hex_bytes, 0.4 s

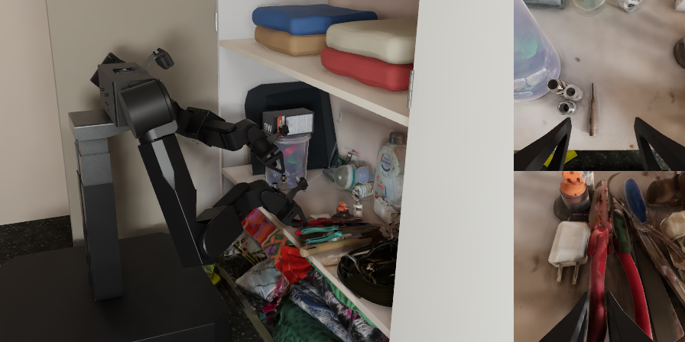R 138 774 1672, 71 66 23, 30 1 -95, 18. L 68 678 1894, 55 81 21, 37 -1 -93, 65. Camera 802, 0 34 94, 100 0 0

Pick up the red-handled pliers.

84C79E5E87B48F4709FFF80080080080080080059A
